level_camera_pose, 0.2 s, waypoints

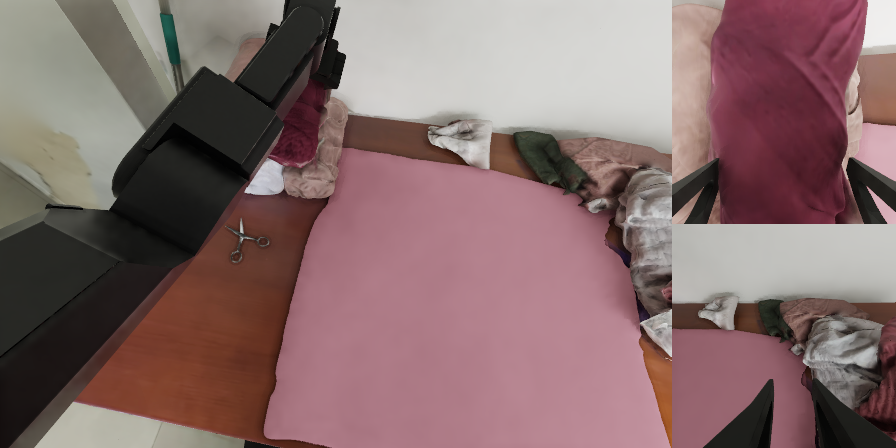R 541 313 197, 10 48 87, 99 2 -12, 29. L -66 364 555, -19 87 46, 95 28 -12, 95. Base. Camera 579, 0 86 51, 100 -1 0
R635578299510548587599502488029 L484591389481587546595528488095 B500500500

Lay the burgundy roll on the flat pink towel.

R636578299511548587599501487030 L484588390481585548595528488056
